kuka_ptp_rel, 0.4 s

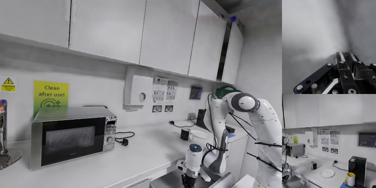R joints 36 27 6 -146 -50 169 18, 280 296 -181, 8 -9 -99, -95 30 -10, 12. Camera -119 965 501, 86 -50 -10, -49 -86 12

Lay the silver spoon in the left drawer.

PTP_REL {A1 0.45, A2 -0.02, A3 -0.41, A4 -0.11, A5 0.44, A6 0.27, A7 -0.33}
GRIP(0.3)
